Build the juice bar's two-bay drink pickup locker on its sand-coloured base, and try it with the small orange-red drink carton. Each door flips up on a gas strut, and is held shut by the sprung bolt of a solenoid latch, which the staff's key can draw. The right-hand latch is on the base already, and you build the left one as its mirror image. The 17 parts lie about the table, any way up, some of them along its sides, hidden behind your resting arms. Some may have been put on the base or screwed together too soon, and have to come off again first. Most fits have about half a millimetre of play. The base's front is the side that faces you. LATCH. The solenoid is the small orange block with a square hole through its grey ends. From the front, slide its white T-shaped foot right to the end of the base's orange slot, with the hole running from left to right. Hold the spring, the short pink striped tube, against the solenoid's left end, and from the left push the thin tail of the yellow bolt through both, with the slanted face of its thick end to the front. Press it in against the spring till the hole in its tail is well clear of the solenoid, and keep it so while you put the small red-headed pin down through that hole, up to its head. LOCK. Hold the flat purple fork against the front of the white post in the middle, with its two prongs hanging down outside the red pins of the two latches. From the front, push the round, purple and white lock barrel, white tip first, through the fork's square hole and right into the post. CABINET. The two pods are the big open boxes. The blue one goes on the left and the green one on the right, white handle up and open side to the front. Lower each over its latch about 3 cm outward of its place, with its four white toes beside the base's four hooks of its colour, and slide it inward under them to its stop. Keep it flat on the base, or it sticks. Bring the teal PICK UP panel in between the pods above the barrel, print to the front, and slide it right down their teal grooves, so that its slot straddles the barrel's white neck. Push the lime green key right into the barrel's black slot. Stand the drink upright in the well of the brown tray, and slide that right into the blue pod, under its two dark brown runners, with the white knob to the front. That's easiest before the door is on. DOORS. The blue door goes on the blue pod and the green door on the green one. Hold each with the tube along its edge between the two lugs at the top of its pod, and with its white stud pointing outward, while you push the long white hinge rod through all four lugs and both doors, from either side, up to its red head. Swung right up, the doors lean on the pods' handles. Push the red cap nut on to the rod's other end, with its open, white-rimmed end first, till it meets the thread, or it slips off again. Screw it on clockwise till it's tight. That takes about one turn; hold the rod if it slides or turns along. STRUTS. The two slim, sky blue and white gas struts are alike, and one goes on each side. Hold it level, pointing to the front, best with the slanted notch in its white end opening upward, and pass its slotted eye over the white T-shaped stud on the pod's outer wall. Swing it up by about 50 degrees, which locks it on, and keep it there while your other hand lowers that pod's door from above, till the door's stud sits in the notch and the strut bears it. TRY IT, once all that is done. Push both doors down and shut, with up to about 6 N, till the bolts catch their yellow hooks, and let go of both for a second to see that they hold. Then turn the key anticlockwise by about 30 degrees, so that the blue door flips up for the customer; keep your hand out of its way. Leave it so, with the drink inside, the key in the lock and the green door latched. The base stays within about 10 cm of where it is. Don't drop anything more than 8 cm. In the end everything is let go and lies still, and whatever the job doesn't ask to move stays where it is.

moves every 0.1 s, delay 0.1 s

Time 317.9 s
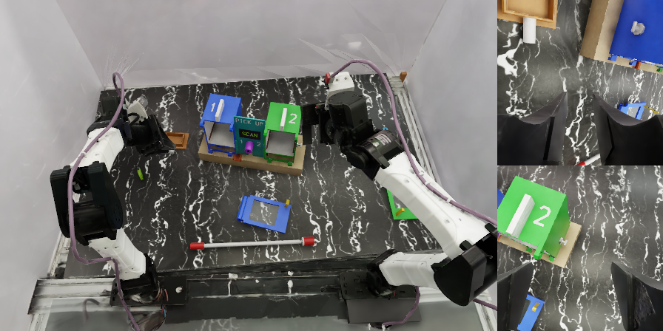C559 R547677383486552584598496519089 L436715394540574554585447509027

R522542483484488497500 L475498497513486517500
R523542483484487497500 L474500496513486517500
R522541483485487498500 L473500497514485518500
R522540483485487498500 L473500498514485518500
R512530486488489499500 L470504496516484520500
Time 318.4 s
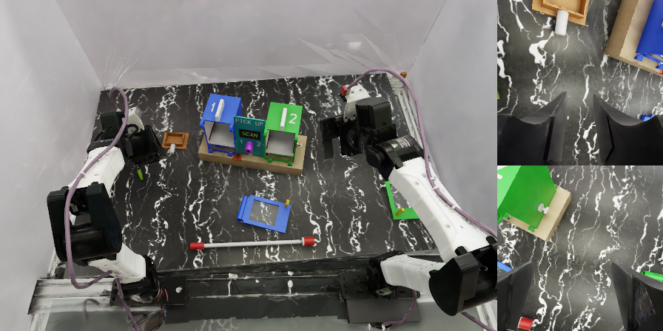C559 R558689380480564574596498528089 L430718388524574562590459513027

R502519490492491499500 L469506495518484521500
R494511493495493500500 L467510493519483523500
R495509495496496500500 L465510494520482524500
R497509496496498500500 L471500503518486520500
R498509496496498499500 L472496505518487519500
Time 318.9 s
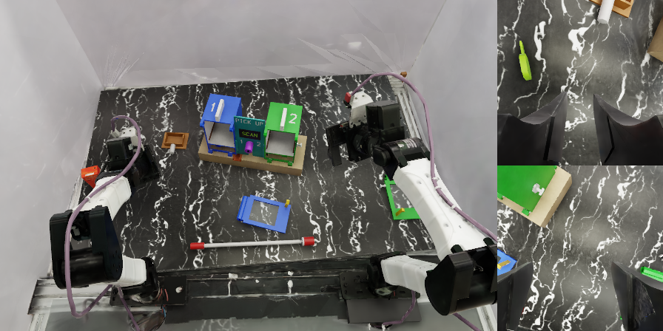C559 R561693377475568569594499535089 L423728379499570571595478523027

R498509497497499499500 L473492506518487518500
R498508498497499499500 L474496502518487517500
R499507499 L478494501515489514500
R500504500 L479490504515490513500
R500502501 L480487506515490512500
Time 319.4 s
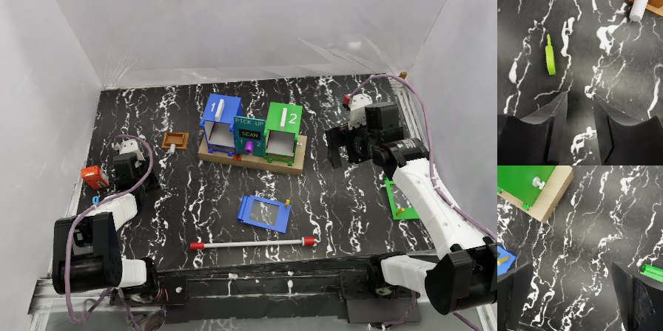C559 R561695376475570567594499535089 L418732377486564576595488528027

L482489504514491511500
L483491501512491510500
L484491501512491510500
L484492500511491510500
L485494499510491509500
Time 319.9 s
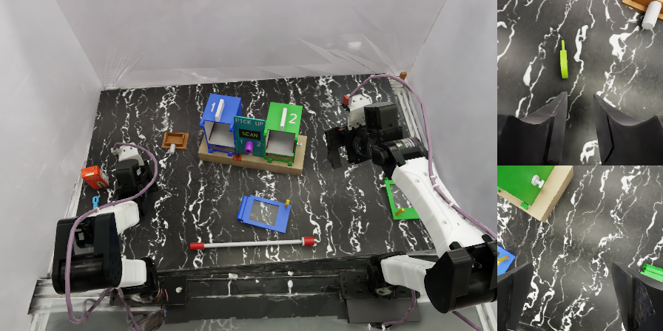C559 R561695377475571566594499535089 L415733377478556580595493531027

L486493500509492508500
L488492501508493506500
L490491502507494505500
L491491502507494504500
L491492501506494504500
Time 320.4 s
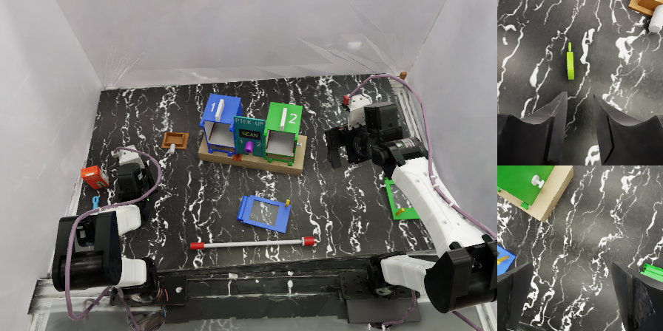C559 R561695377475571566594499535089 L414733377474552581594496533027

L491493500505494504500
L492494500504495503500
L494494501504496503500
L496494501503497502500
L498496501
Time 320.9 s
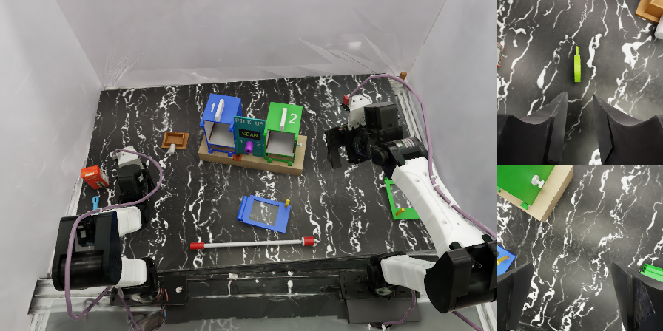C559 R561695377475571566594499535089 L412732377469549582593498537027

L499497501
hold
hold
hold
hold
hold
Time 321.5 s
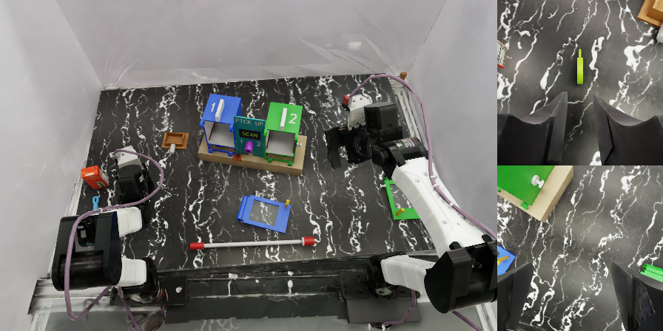C559 R561695377475571566594499535089 L412732377468548582593499538027

hold
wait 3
L498507507
L495511513
L493514518500501500500
L493508519
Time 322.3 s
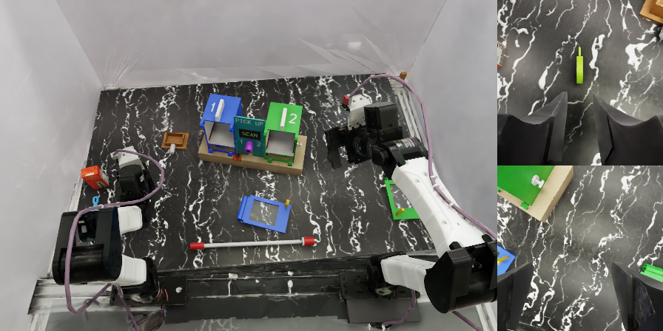C559 R561695377475571566594499535089 L411735377468550580593499538027

L494500520505502501500
L495496520506502501500
L496498519505502501500
L496500517504501501500
L496500515504501501500
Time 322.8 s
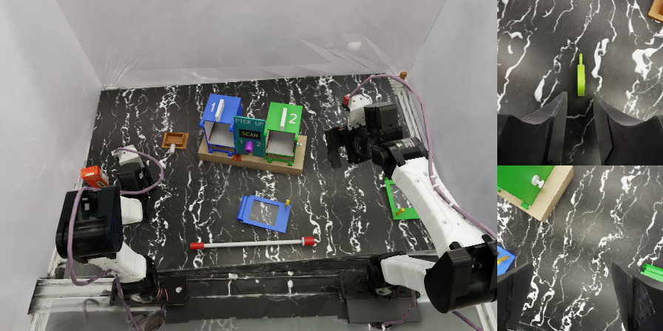C559 R561695377475571566594499535089 L410738381469550581593499537027

L496501514504501500500
L496501513503501500500
L496500512503501500500
L497498511503501501500
L498498508503501501500
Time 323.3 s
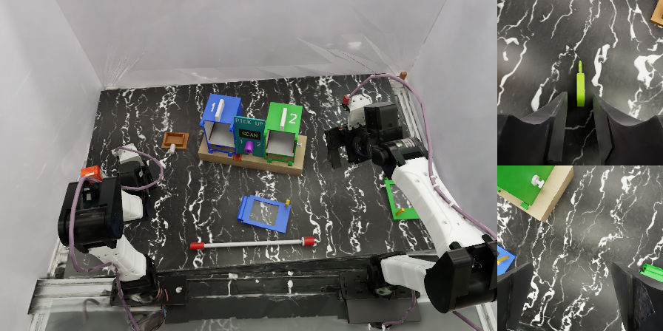C559 R561695377475571566594499535089 L409740384469550581593498537027

L498498507
L498498506
L498499506
L499499505
L499498504501500500473
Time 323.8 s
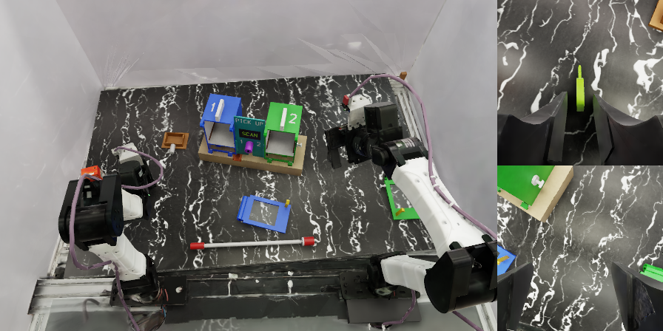C559 R561695377475571566594499535089 L408740385469548582593498536027

L500498502501500500473
L500499501501500500483
L500500500500500500495
L500501499500500500495
L500501498499500500494
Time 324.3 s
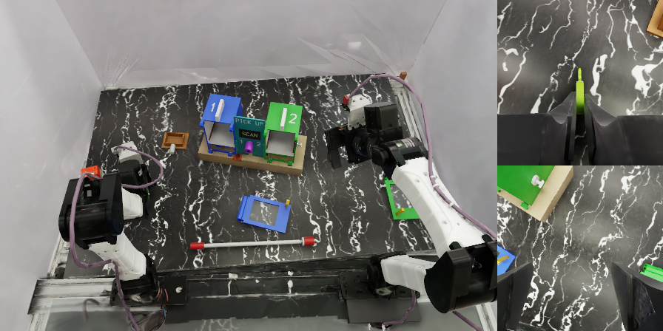C559 R561695377475571566594499535089 L408739386469547583593498536006

L500502498
L500502498
L500502498
L500501499
L500502498
L500501499
L500502499
L500502499
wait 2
L503487499
L505472499
L519467498501504500494
L531467498502506500494
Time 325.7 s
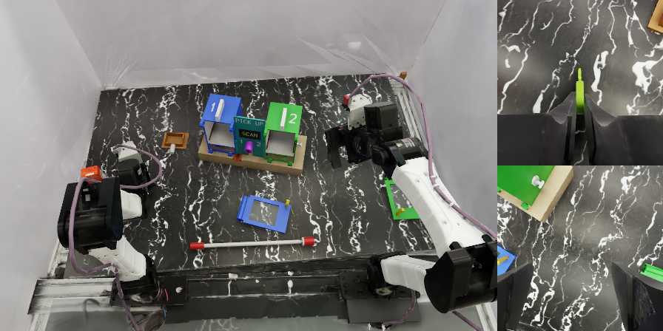C559 R561695377475571566594499535089 L409734385470547583594498535006

L541481494499508500494
L544493490496507500494
L542494490497505499494
L540491491499504499494
L540488492500504499494
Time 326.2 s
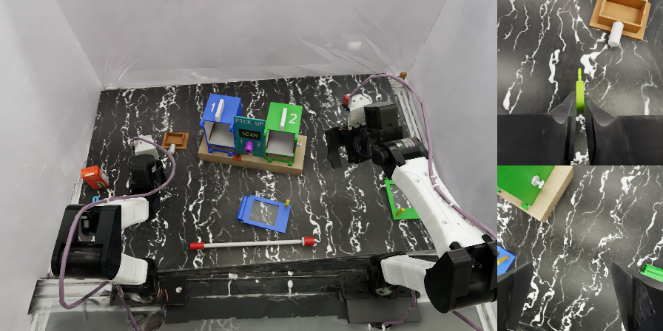C559 R561695377475571566594499535089 L427729384483549586598500520006

L540486493500503499494
L540485494501503499494
L540484495501503499494
L539485494501503499494
L538485494501502499494
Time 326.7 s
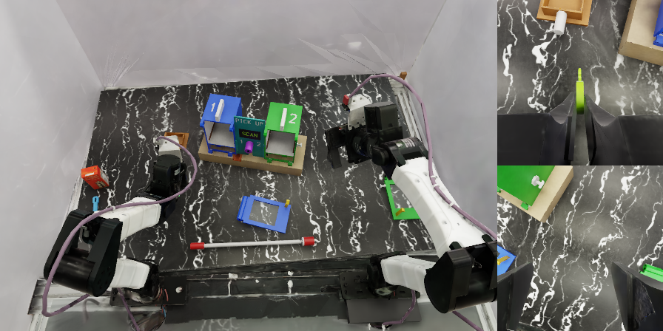C559 R561695377475571566594499535089 L445726381493550586600501507006

L539484494502503499494
L539483494502503498494
L538484495502502498494
L539484495501502499494
L540486495501503499494
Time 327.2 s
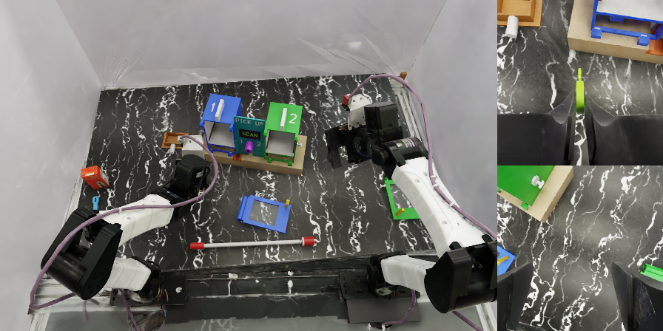C559 R561695377475571566594499535089 L461722379503550587600500497006

L533491495500502500494
L532493494499502500494
L534493494499502500494
L527493496
L528492496500501500494
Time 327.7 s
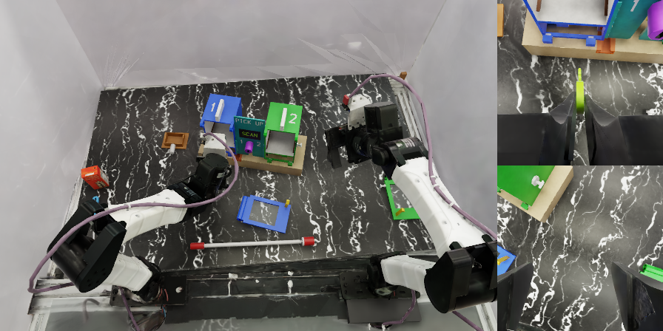C559 R561695377475571566594499535089 L477718377511550586599500487006

L524493496500501500494
L522493497
L522494497501501500494
L518495498501500500494
L516495498
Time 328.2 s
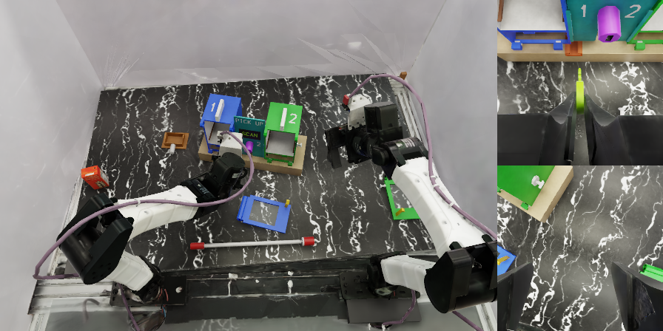C559 R561695377475571566594499535089 L487716376517550585598500481006

L514495499501499500494
L510495499
L507496502
L506496505501498499494
L506496507
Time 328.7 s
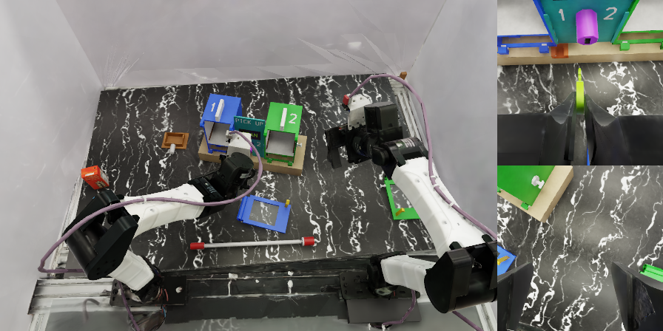C559 R561695377475571566594499535089 L491715376518551584598501478006

L506496508
L506496508
L505496506
L504496504
L502496503
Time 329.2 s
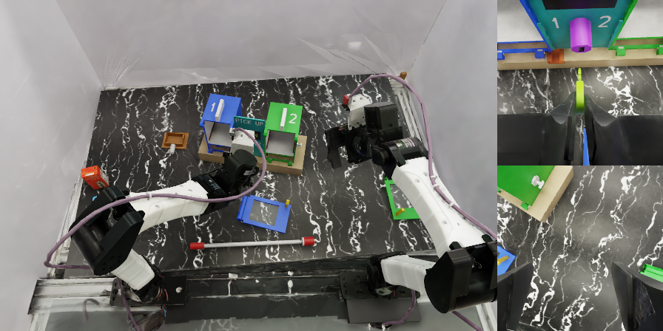C559 R561695377475571566594499535089 L493715377518551584598501478006

L501496503
L501497502
L502497502
L502497502
L500498502
L498499502
L498500501
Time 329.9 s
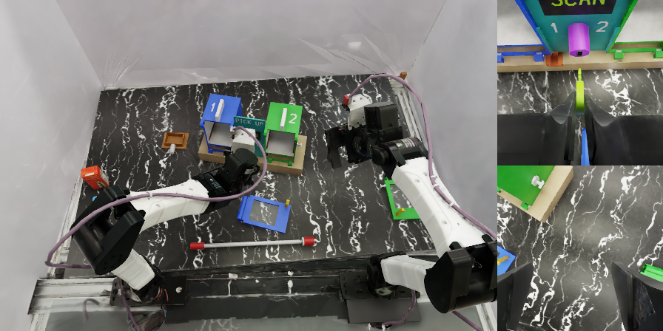C559 R561695377475571566594499535089 L494714378518550585598500479006

hold
hold
hold
hold
hold
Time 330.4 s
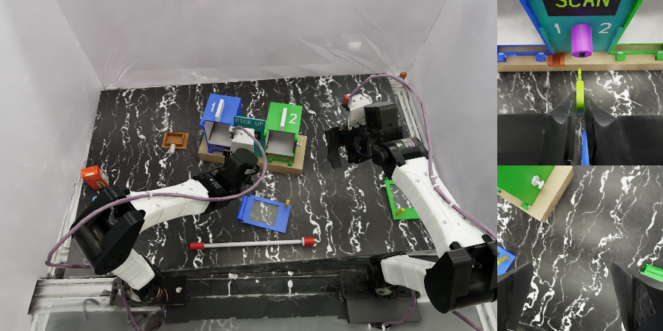C559 R561695377475571566594499535089 L494714378517550585598500480006

L501501501
L502501502500501501494
L502501503500501502494
L503500504
L504498505
L503498505501501503494
L503498504
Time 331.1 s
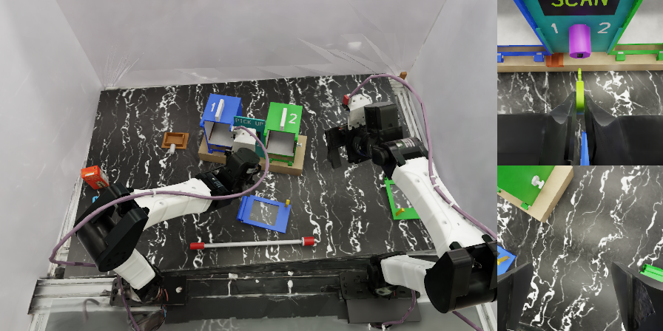C559 R561695377475571566594499535089 L495715379517550585598501480006

L502498502
hold
L499498500
L499498501
hold
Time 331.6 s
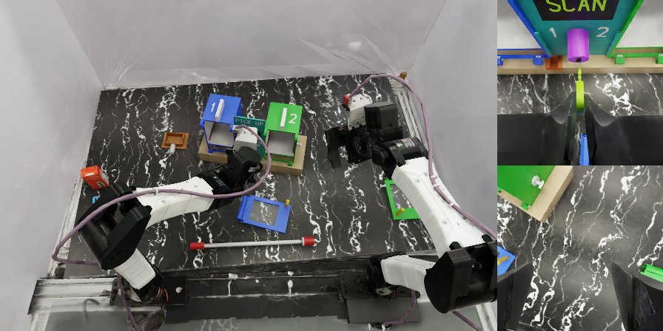C559 R561695377475571566594499535089 L495715380516550585598502480006

hold
hold
L499501499
hold
hold
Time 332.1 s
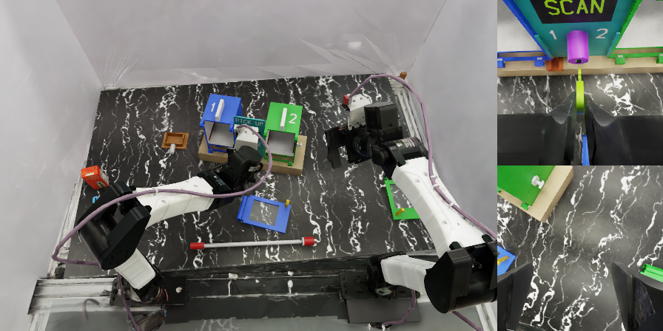C559 R561695377475571566594499535089 L495714380516550585598503479006

hold
L500500501
L500500503
L501500504
L502500505
L502500507
L501501507
L501501505
L502501503
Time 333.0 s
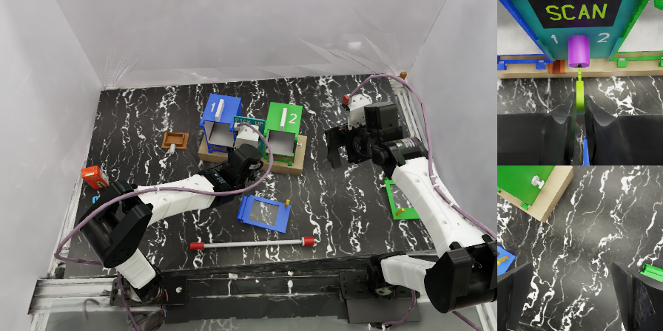C559 R561695377475571566594499535089 L495714382515550585598504480006

L503500503
L503500503
L503499503
L503499502
L503498501
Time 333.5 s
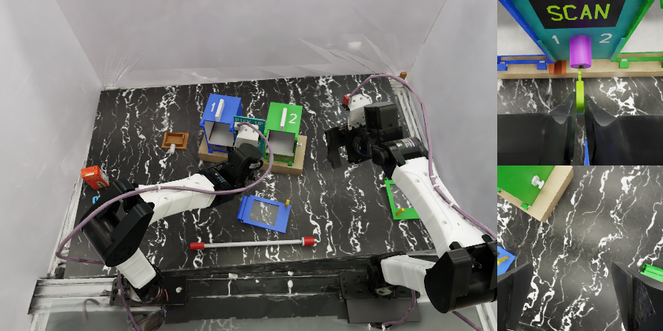C559 R561695377475571566594499535089 L494715382515550585598504480006

L503498500
L503498500
L502498500
L502498500
L502498501
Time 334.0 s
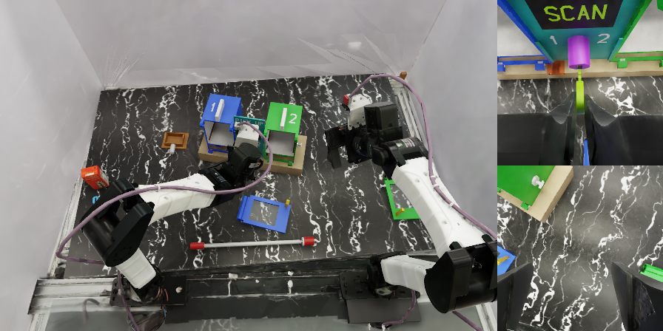C559 R561695377475571566594499535089 L495715382516551585598504479006

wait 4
L501499503
L501499506
L502499508
L501499510
L501498510501500501494
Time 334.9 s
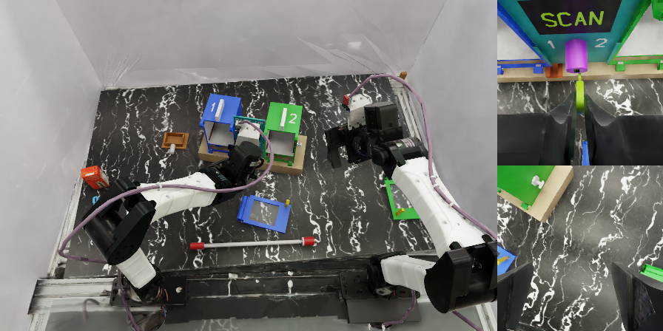C559 R561695377475571566594499535089 L496715384517551585598503479006

L501497511
L500497509
L499496506
L499495505
L499495504
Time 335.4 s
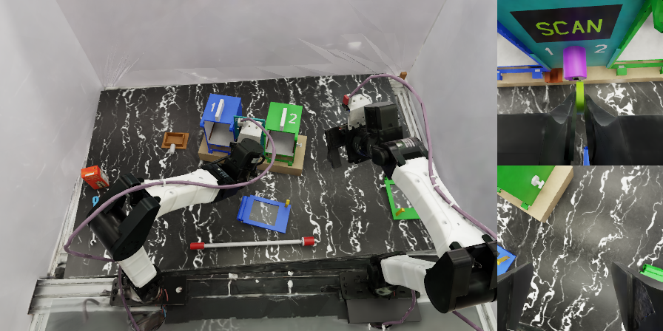C559 R561695377475571566594499535089 L496716385516551584597505478006

L499495504
L499495504
L499495504
L499495504
L500495503
L500495503
L500495503
L500495503
L500495503
L500495503
L500495503
L500495503
L500495503
L500495503501499498494
L500495504500499496494
L500495504500499496494
L500495504500499497494
L501494503501499497494
L501495503501499497494
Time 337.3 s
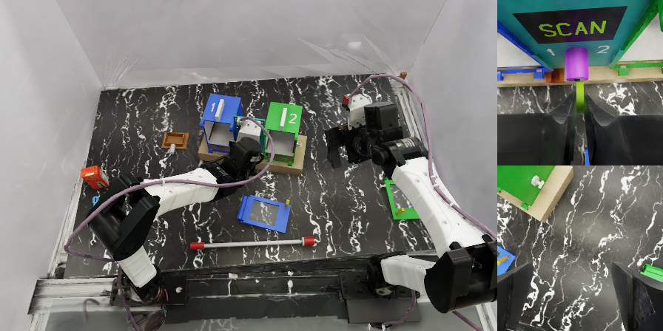C559 R561695377475571566594499535089 L496716386517552584597505478006

L501495503501499497494
L501495503501499497494
L501495503501499497494
L501495503501499497494
L501495503502499497494
L501495503502499497494
L501495503502499497494
L501495503502499497494
L501495503502499497494
L501495503502499498494
L502494503
L502494503
L502494503
L502494503
L502495503
L502495503
L502494503
L502495503
L502494503
L502495503
L502494503
L502494503
L502495503
L502494503
L502494504
L502494504502499499494
L502494504
L502494504
L502495504
L502495504
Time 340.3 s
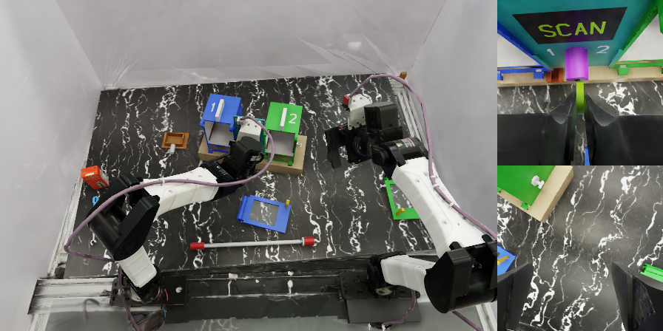C559 R561695377475571566594499535089 L496716386517553583597505478006

L501495504503499499494
L502495504503499499494
L502495504
L502495504
L502495504503499499494
L502495504503499499494
L502495504503499499494
L502495504
L501495504
R496507500499499508500 L500497499502500499494
R493514500499498515500 L499499495501500499494
R489521500498496522500 L498501490
R488527497497496526500 L497503486500500500494
R484523498498495529500 L495503478
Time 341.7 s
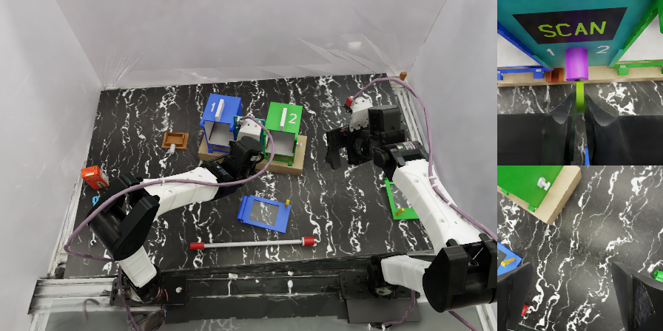C559 R560699377467569565593510537089 L496716386517553583597504478006

R481520499499494530500 L493504471
R483511500500494523500 L492504472
R483510500500494522500 L492501473
R484510499500494520500 L493499475498502502494
R487514498498495520500 L493499476497502503494
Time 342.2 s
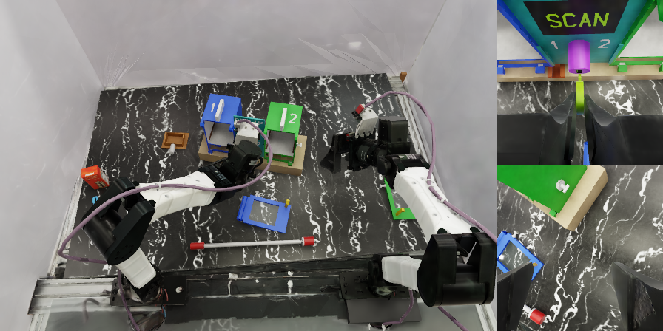C559 R556705377448558563585534540089 L495714384516551585598503480006

R491512497497496515500 L493498476497502503494
R491509497498497514500 L494499477498502503494
R491507496499497513500 L495500480498502502494
R492511495498497514500 L495504482498502502494
R493513495497497514500 L495515480495503505494
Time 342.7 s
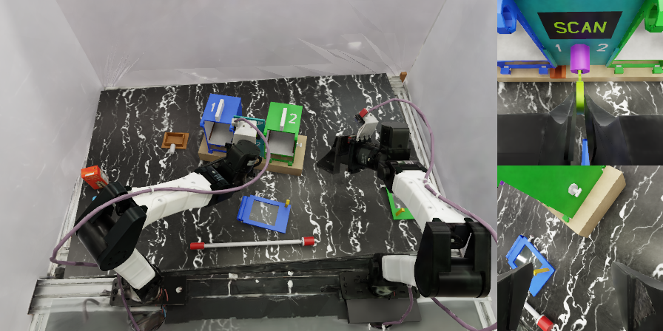C559 R553708378438549561578546542089 L495710383516548586598501481006

R493513495497497514500 L495515480495503505494
R494509495497497511500 L495515481495503505494
R496505495498498508500 L494517484494502505494
R497502495498498506500 L492527486492502507494
R498503494498499505500 L492532488491502509494
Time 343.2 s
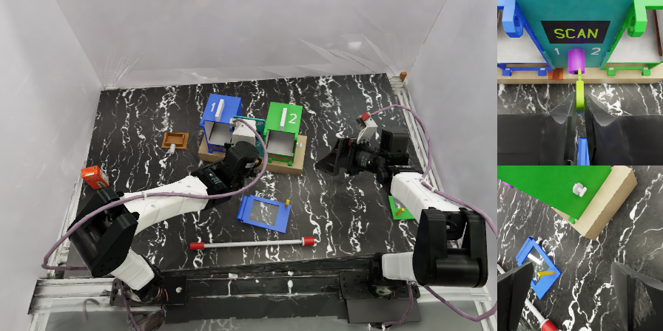C559 R552711378432544559572554543089 L495706381518545588598499480006

R499505493497499504500 L494528490492502508494
R499507493497499503500 L497521493493502506494
R500507493497499503500 L499515495495502504494
R499505495498499502500 L501509497497502502494
R499502497 L501503499
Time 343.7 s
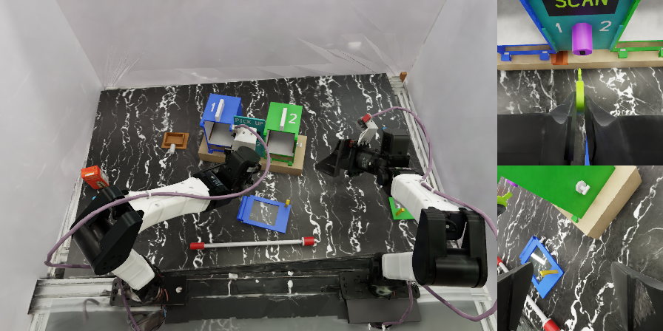C559 R552711377430542558570557543089 L493713378515552584598504480006

hold
hold
hold
L501498501
L500498501
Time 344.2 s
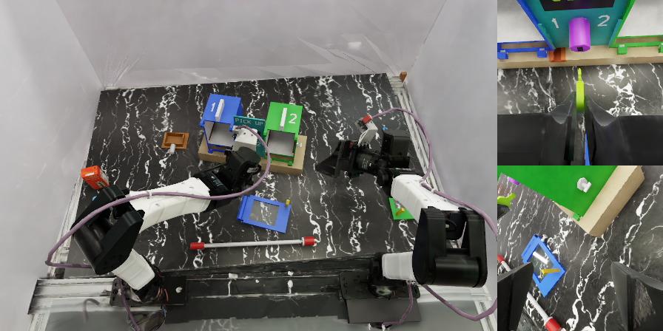C559 R551712376429542557569558543089 L493714377516553583598504478006

L500498502
L500498502
L501498502
L501498502
L501498501506499497494
L501498501512499495494
L500499500517499493494
L501492502521498492494
L504482506524498489494
L506476508526497487494
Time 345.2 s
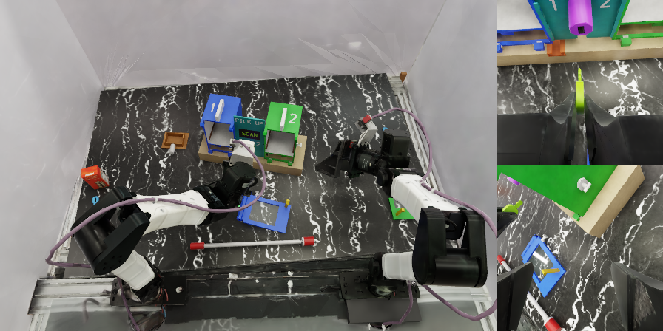C559 R551712376429542557569558543089 L492719375519544588597504477006

L505477508526497487494
L504480507526497487494
L503480510522497489494
L503476513519497490494
L504473512514497491494
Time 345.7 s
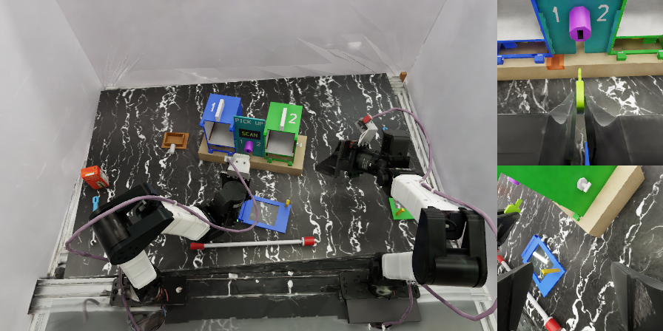C559 R551712376429542557569558543089 L493719376521519596598500478006

L502477509510497493494
L499484506506497496494
L499491504504498498494
L498495503502498499494
L498497503
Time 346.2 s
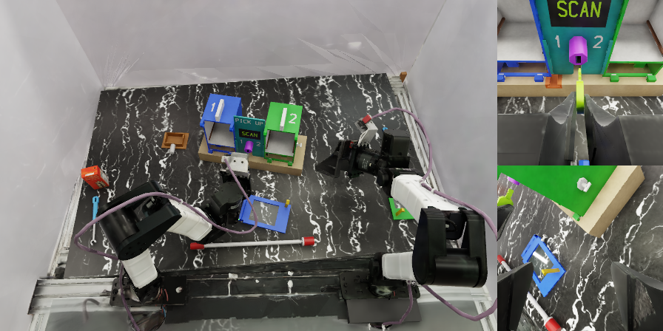C559 R551712376429542557569558543089 L494714378521510597598496479006

L498498502
L499498502
hold
hold
hold
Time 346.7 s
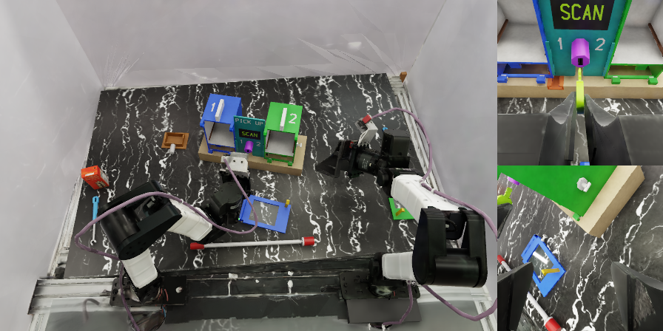C559 R552712376430542557569558543089 L494714378520509598598496480006

L502499502
L502499503
L503499505
L503499506
L504498507
L504498507500501500494
L504497505
L504498504
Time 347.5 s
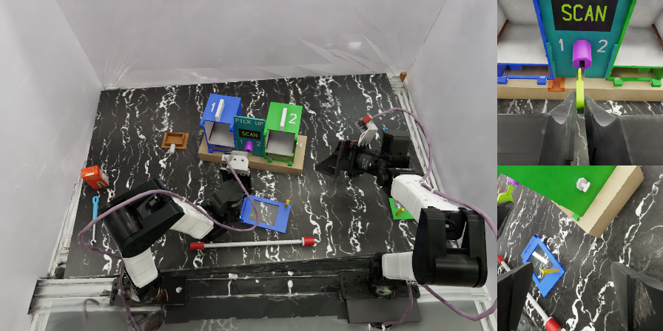C559 R552712376430542557569558543089 L494714380519509598598496482006

L504499502
L504499501
L504499501
L504499501
L504499501
L502501501
hold
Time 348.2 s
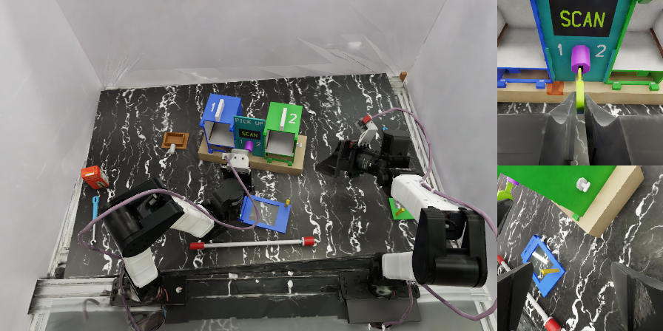C559 R552712376430542557569558543089 L494713381519509598598496481006

hold
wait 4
L500500501
L501500503
L501500505
L501500506
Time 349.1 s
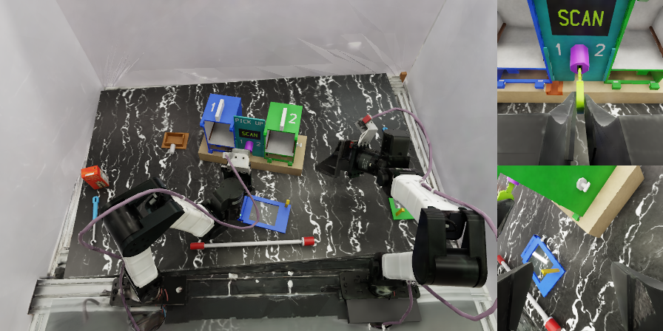C559 R552712376430542557569558543089 L495714381520509598598496480006

L502500506
L502500505
L502499504
L501500502
hold
